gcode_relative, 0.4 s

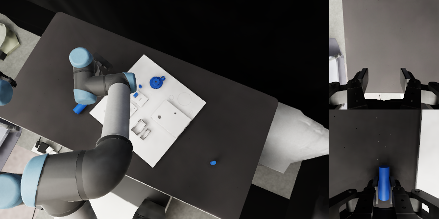R 520 195 24, 0 0 -100, -29 -96 0, 14. L 350 480 185, 0 0 -100, 0 -100 0, 44. Camera 269 -231 1130, 22 9 -97, 39 -92 0

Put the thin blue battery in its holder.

T1 G91 G1 X0.3 Y0.0 Z21.1 A0.0 B0.0 C0.0 S0.0
T2 G91 G1 X0.0 Y0.0 Z0.0 A0.0 B0.0 C0.0 S44.3
